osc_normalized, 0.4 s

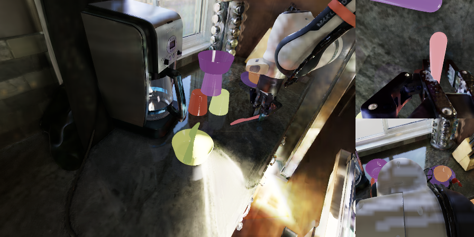R 402 -110 12, 0 0 -100, -88 47 0, 29. Camera 264 531 430, 51 -61 -61, -76 -65 2

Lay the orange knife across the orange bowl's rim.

[0.000, -0.004, 0.003, 0.000, 0.000, 0.000, 0.33]
